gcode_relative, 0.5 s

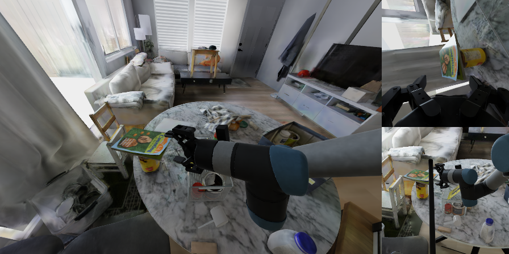R 660 285 230, 86 32 -39, -39 -6 -92, 85. Camera 436 405 517, 59 -50 -63, -61 -79 5

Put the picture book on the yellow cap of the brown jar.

G91 G1 X0.6 Y-0.2 Z-0.1 A0.0 B0.0 C0.0 S85.0
